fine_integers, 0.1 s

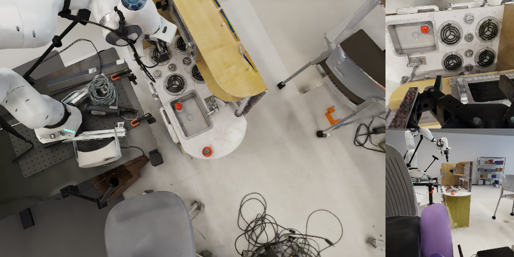R 531 39 446, 13 8 -99, 3 100 9, 88. Camera 439 -490 1375, 8 19 -98, 92 -39 0
53116,3862,44583,468,30093,1289,8760

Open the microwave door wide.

60336,4877,41808,-566,28958,176,8760
